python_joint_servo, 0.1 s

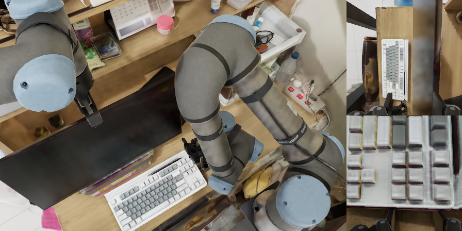R joints -67 -145 -149 29 102 -66, 322 -248 17, 1 24 -97, 100 0 1, 55. L joints -106 -90 -88 -95 89 -106, 418 43 543, -7 0 -100, 100 0 -7, 56. Camera 36 52 1127, 42 -26 -87, -53 -85 0
right.servo_j([-1.162, -2.527, -2.594, 0.511, 1.788, -1.157])
right.gripper.move(0.055)
left.servo_j([-1.846, -1.577, -1.544, -1.665, 1.551, -1.856])
left.gripper.move(0.056)

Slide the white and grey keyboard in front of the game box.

right.servo_j([-1.085, -2.534, -2.592, 0.531, 1.780, -1.079])
right.gripper.move(0.054)
